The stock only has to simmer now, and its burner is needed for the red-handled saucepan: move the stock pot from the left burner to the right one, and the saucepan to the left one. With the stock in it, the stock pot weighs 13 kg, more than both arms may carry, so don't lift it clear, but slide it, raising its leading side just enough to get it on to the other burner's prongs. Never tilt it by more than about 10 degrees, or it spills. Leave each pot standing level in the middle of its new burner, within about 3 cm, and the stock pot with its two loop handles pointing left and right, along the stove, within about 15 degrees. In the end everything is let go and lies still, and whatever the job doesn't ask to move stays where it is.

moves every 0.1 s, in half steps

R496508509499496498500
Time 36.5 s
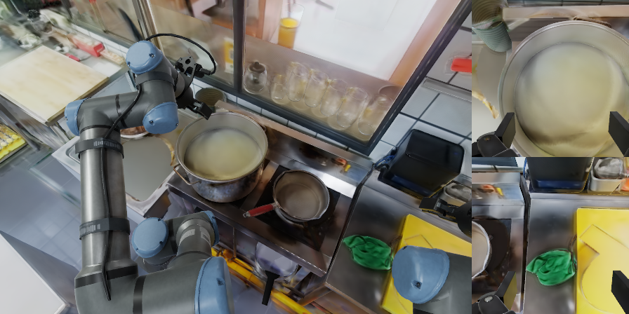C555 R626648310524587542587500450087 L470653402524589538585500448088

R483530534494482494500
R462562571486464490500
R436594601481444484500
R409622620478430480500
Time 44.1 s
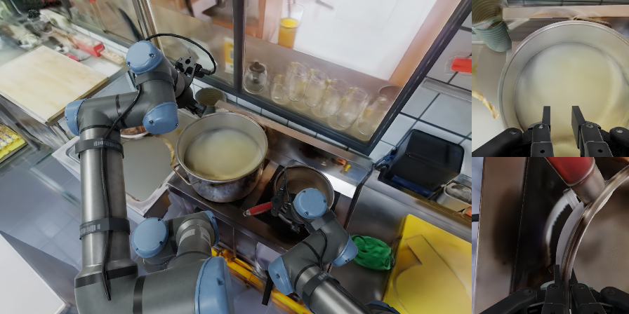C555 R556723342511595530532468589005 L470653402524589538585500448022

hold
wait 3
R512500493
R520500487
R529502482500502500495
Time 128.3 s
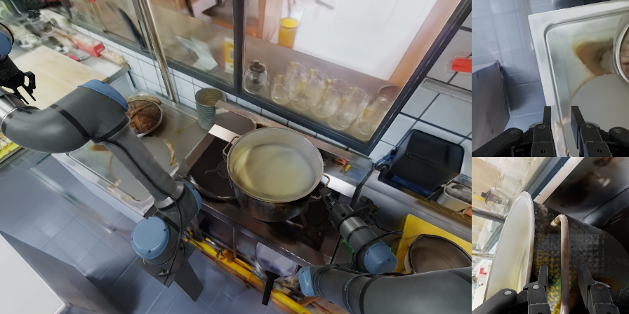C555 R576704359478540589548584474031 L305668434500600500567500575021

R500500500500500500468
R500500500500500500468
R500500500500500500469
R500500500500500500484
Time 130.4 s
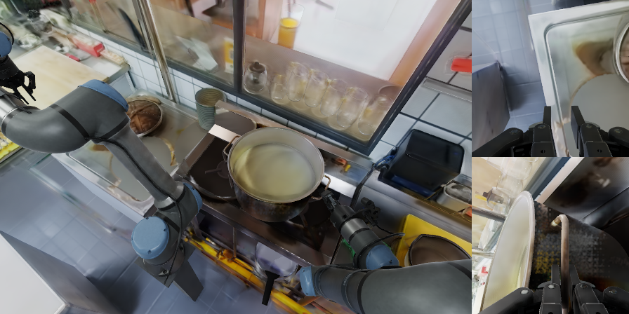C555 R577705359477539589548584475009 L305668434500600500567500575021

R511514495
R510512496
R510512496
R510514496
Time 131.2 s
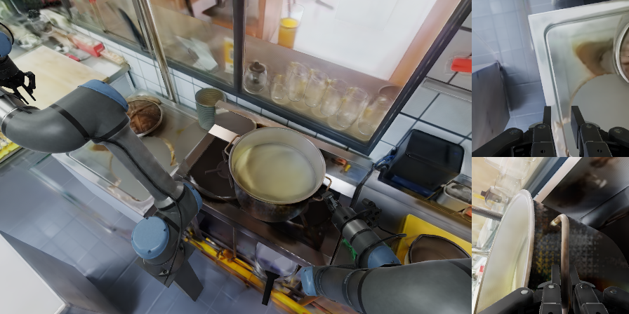C555 R578705358477540589549584475010 L305668434500600500567500575021

R511514495
R510514496
R510514496
R510514496496502498490
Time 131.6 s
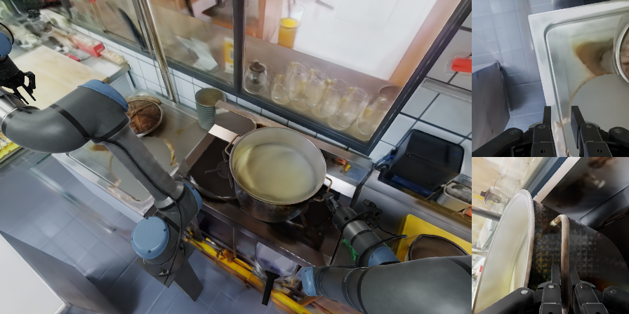C555 R578706358477540589549584475010 L305668434500600500567500575021

R510514496
R510514496
R510514496
R508512497
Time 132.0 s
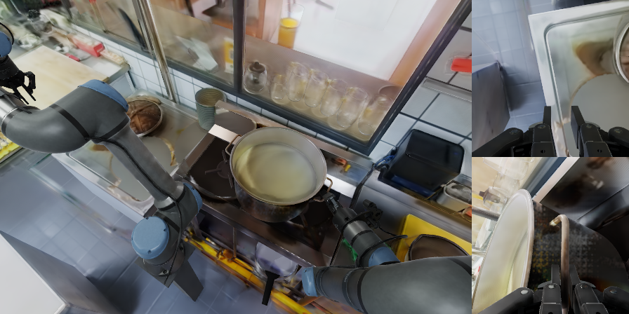C555 R579706357478540589549583475010 L305668434500600500567500575021

R508512497
R505510497
R505510497
R505510497
R506510499
R505510497
R505510497
R505510497
R506510499
R504510500
R503510498
R503508498
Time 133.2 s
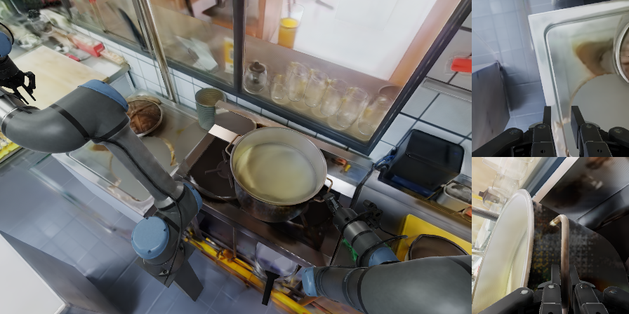C555 R579707357478540589549583475010 L305668434500600500567500575021

R506508499
R506508499
R506508499
R506506499
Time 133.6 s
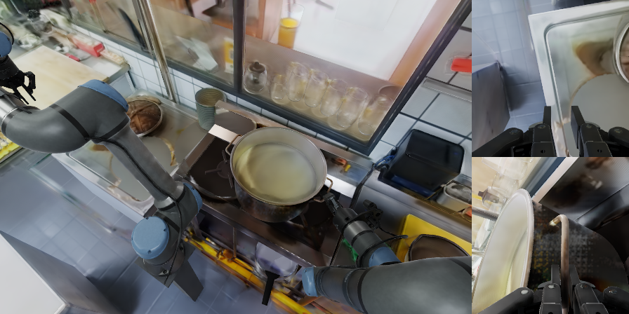C555 R579707357478541589549583474009 L305668434500600500567500575021

R506506499
R508506497
R508506497
R510504496
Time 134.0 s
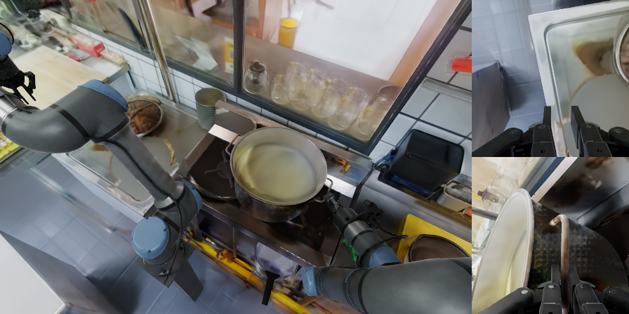C555 R579707357478541589550583474009 L305668434500600500567500575021

R512504497
R514504496
R514504496
R515504493
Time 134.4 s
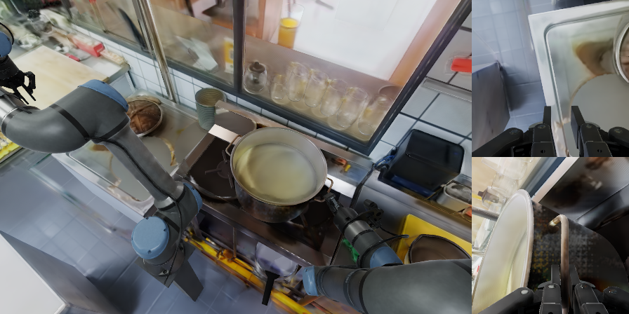C555 R579706358477540589550583475010 L305668434500600500567500575021

R500500500500500500490
R500500500500500500490
R500508496
R492512495
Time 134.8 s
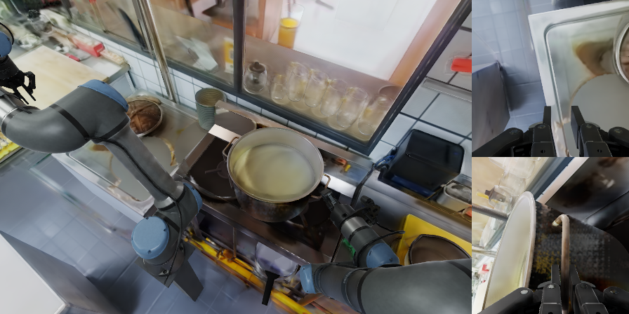C555 R576704360477539589549584477010 L305668434500600500567500575021

R502516492
R493516497
R492514503
R494512501
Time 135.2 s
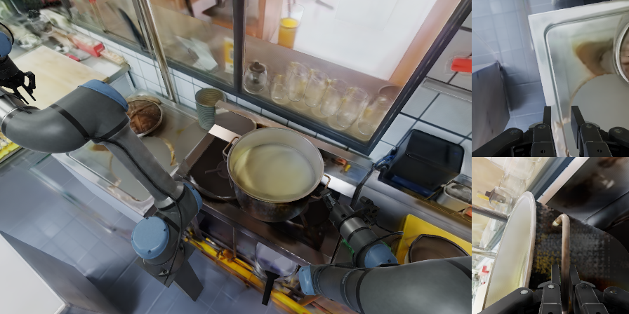C555 R576704359477539589549584476010 L305668434500600500567500575021

R496510500
R488512507
R488512507
R489510505
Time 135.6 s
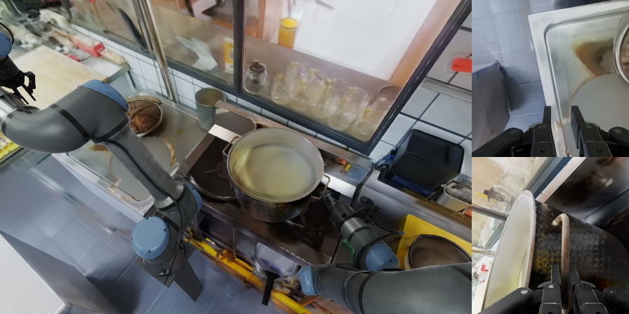C555 R576704359477539589549584476010 L305668434500600500567500575021

R489512509
R487514513497500499522
R486514511497500499522
R500500500500500500522
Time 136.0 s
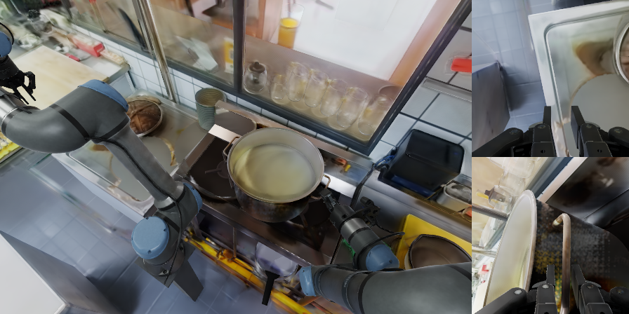C555 R576703359477539589549584476024 L305668434500600500567500575021

R500500500500500500513
hold
hold
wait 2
L516502511500502500500
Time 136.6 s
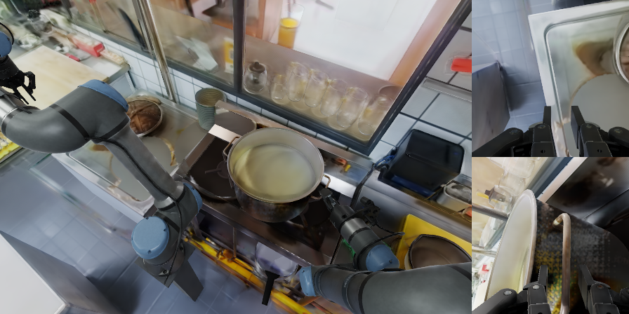C555 R576703359477539589549584476031 L305668434500600500567500575021

L564508543501514497500
L636516583503530493500
L713522613505546490500
L779530619507558489500
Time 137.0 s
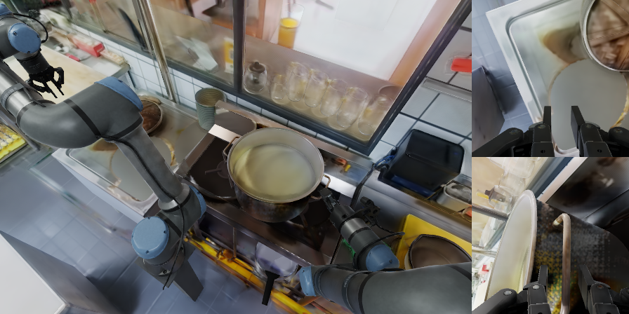C555 R576703359477539589549584476031 L332672449505600501580495560021

L697518575505540492500
L731524561504546491500
L787534546503558486500
L756532537503552489500
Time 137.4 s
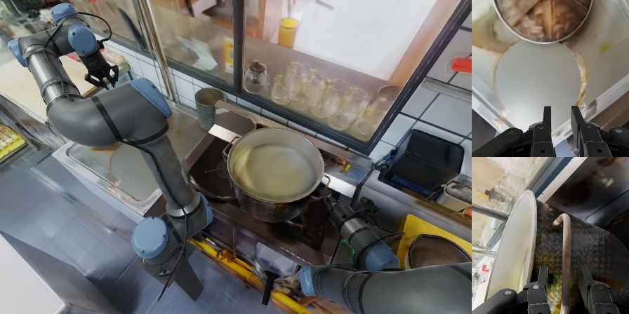C555 R576703359477539589549584476031 L379678461513599500595488530021

L761534503504552488500
L799544470503560486500
L766538469502554487500
L744538438503552489500
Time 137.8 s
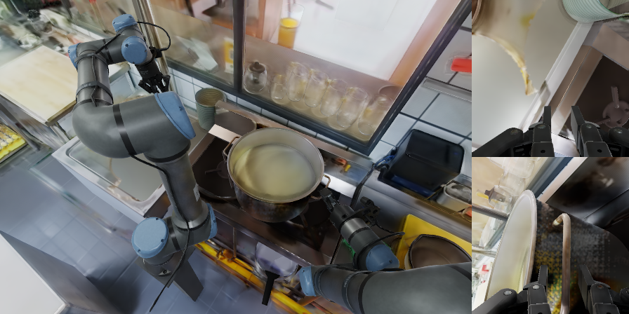C555 R576703359477539589549584476031 L426685457520598496598480497021

L755548403502556487500
L724540410500548488500
L685536400500544488500
L676540381500544488500
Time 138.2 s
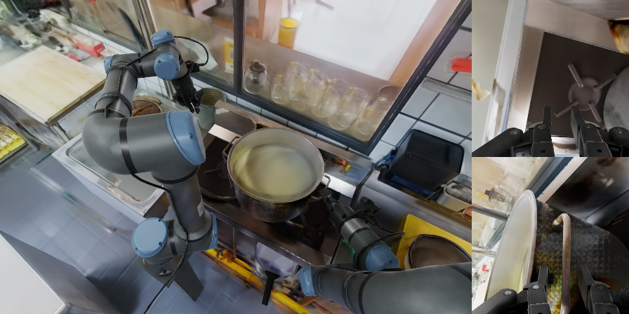C555 R576703359477539589549584476031 L465693440525596489591473468021

L710552342499556487500
L645536373499540491500
L585524417499526494500
L534508465501510497500
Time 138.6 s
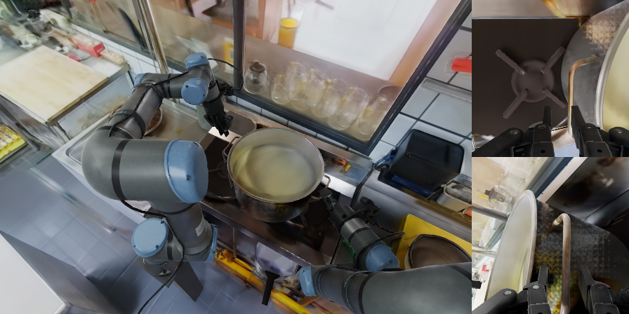C555 R576703359477539589549584476031 L490699419527595482579468448021

L508502490
hold
hold
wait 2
R501500502498504501500 L505508497
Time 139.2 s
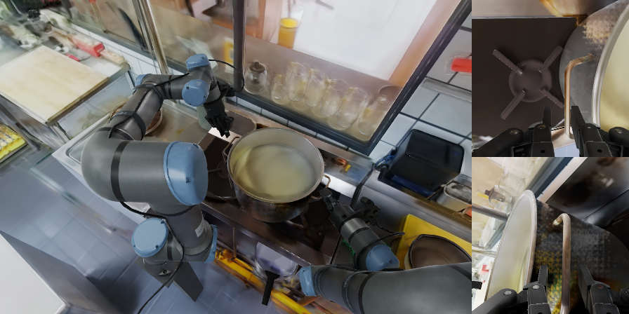C555 R576704359477539589549584476031 L491700418527595482579468448021

R503500501498506501500 L510516494
R503500501498508501500 L514522492
R503502501498508501500 L514522492
R503500501498508501500 L512520493499498498500
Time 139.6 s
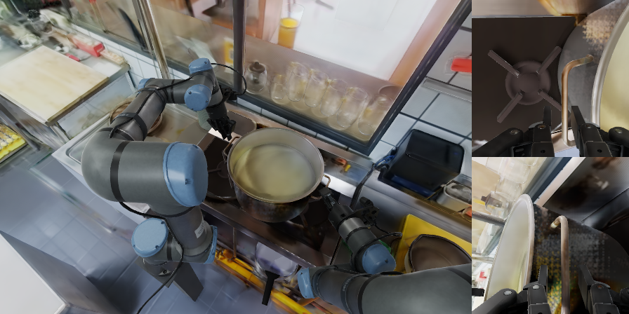C555 R576704359481540590547584473031 L493703417527595482579468448021

R503500501498506501500 L510518494
L507514496
L507514496
L505512497
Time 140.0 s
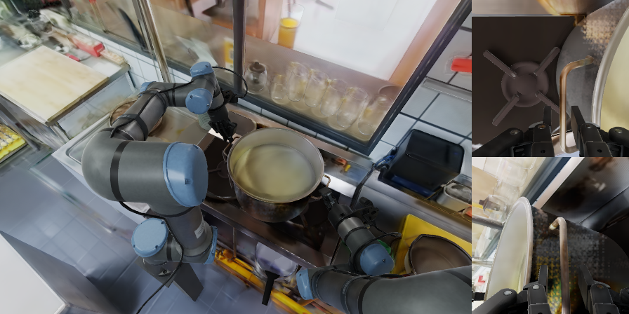C555 R576704359483540590546584471031 L494705416527594482579467448021

L505514497
L505512497
L505512497
L505510497
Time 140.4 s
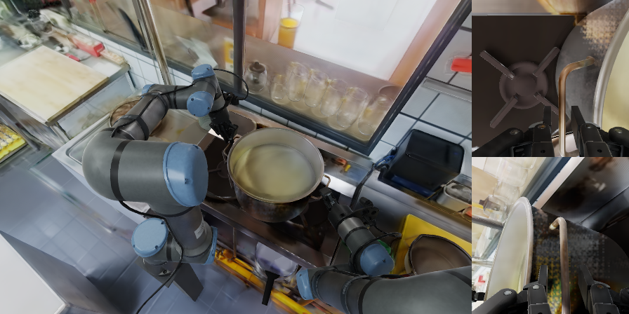C555 R576704359483540590546584471031 L495707415527594482579467448021

L503510498
L503510498
L504508500
L504508500
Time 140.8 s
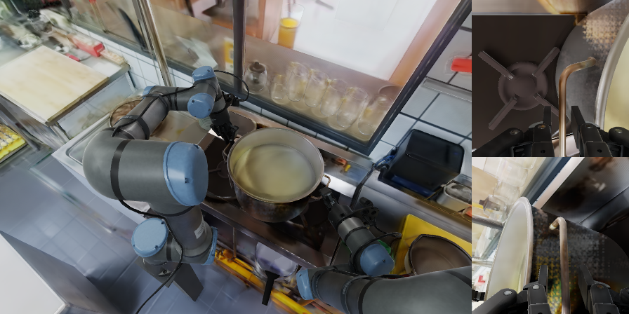C555 R576704359483540590546584471031 L495709415527594482579467448021

L503506498
L502506499
L503506498
L503506498
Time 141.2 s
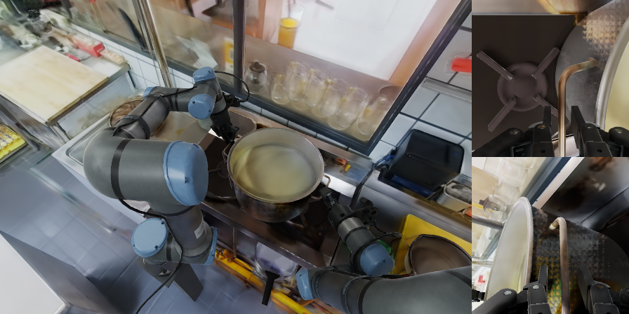C555 R576704359483540590546584471031 L496710415527594482579467448021

L503508498
L502506499
L502506499
L502506499500498500500
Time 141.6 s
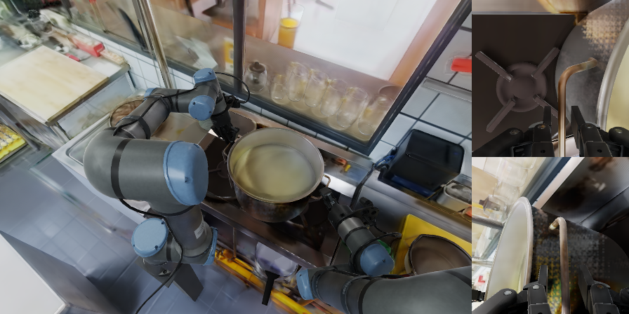C555 R576704359483540590546584471031 L496711414527594482579467448021

L503506498
L503506498
L502504499
hold
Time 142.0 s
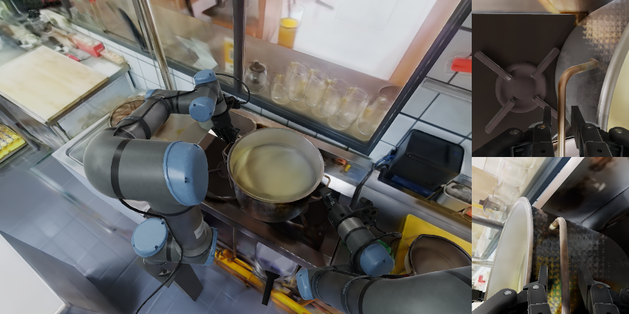C555 R576704359483540590546584471031 L496711414528595483579467449021

hold
hold
R500502500500502500468 L500502500500500500480
R500502500500502500468 L500500500500500500480
R500502500500500500469 L500500500500500500480
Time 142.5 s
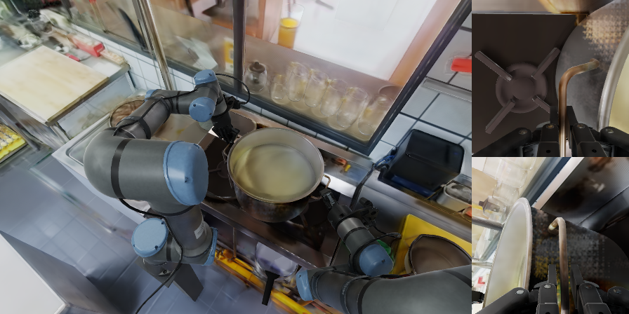C555 R577704359483540590546584471015 L496712414527595483580467449009

R500500500500500500485 L500500500500500500492
R502502499500500500491 L500498500500500500492
R503502501500502500491 L500498500500500500492
R503502501500500500491 L502498499
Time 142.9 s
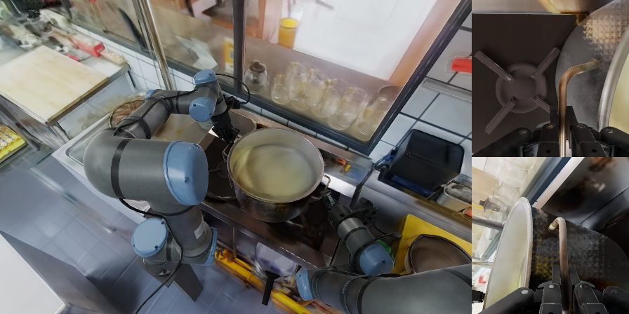C555 R577704359483540590546584471009 L496712414527595483580467449009

L503498501
R504502500 L503496501
R506504499 L504494500
R506504499 L504492500
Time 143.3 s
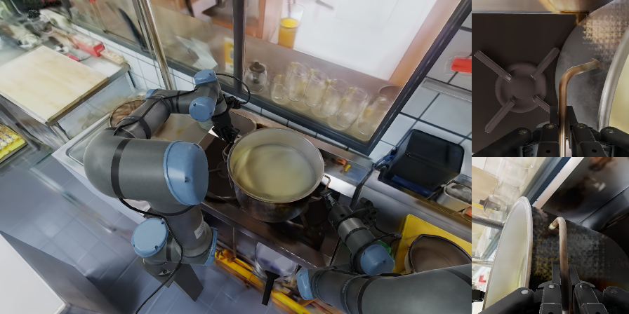C555 R577704359482540590546584472009 L497711414527595482580467449009

R508504497 L506492499
R508506497 L506490499
R510506496 L508490497
R510506496 L508490497
